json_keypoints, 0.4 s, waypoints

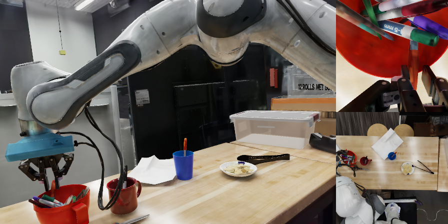R 657 414 98, 22 -9 -97, 34 94 -1, 23. Camera -32 532 350, 77 -63 -11, -64 -77 -7
{"arm": {"points": [630.9, 424.4, 214.6, 650.0, 393.5, 98.2, 664.7, 434.2, 97.9]}}

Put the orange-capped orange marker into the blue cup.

{"arm": {"points": [632.9, 424.3, 216.3, 655.9, 404.4, 99.8, 662.7, 423.3, 99.7]}}
